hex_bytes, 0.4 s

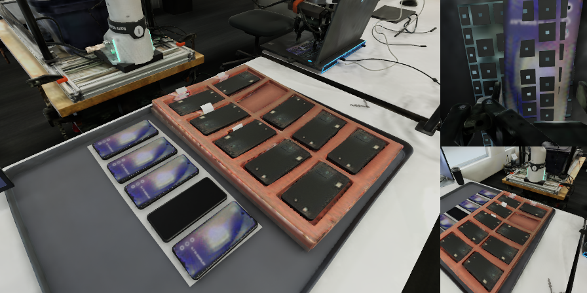R 371 423 1067, -1 100 0, -65 -1 76, 81. Camera 466, 1 69 72, 100 -2 0

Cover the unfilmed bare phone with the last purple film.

8008008007F57FE7F7129
